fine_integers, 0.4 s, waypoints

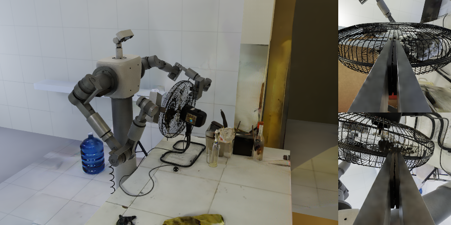R 325 -107 387, 1 88 -47, 1 -47 -88, 0. L 360 395 356, -19 -97 -12, -17 16 -97, 0. Camera 941 -1678 998, -32 88 -34, 94 34 0
32498,-10671,38686,-20628,-108,-161,0,36008,39461,35589,-19,-21786,18901,0

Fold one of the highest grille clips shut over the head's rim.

32672,-5288,46686,-21356,1638,543,0,37136,39870,35189,-85,-21746,18978,0
